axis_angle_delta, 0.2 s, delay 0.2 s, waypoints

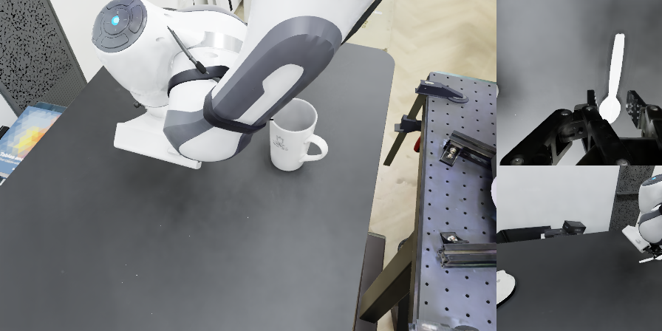R 603 -5 65, -1 -39 -92, 100 -2 0, 36. Camera 370 436 620, 16 -56 -81, -96 -28 0

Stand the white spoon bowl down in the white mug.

position: 1.2 1.1 -0.6; rotation: -1.00 0.02 0.05 17.4; gripper: 3.6
